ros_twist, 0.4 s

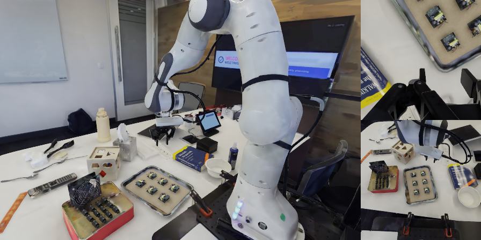R 525 -61 208, 0 1 -100, 40 92 1, 51. Camera -131 487 664, 65 -68 -35, -70 -71 6

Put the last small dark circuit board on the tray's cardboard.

twist: {linear: {x: 0.001, y: -0.001, z: -0.001}, angular: {x: 0.00, y: 0.00, z: 0.00}}
gripper: {position: 0.052}
